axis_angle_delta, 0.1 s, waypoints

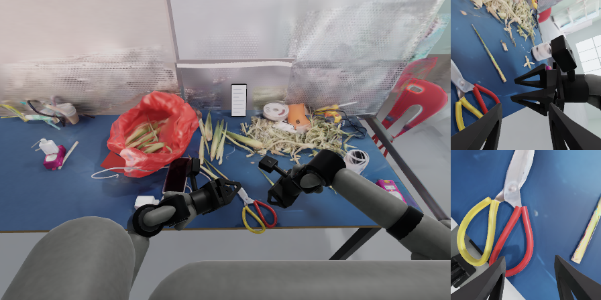R 443 -92 77, 20 33 -92, 76 -64 -6, 45. L 413 40 166, 56 -77 -30, -22 -49 84, 44. Base. Camera 64 60 680, 70 0 -72, 0 -100 0

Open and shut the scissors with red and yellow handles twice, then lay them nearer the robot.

done
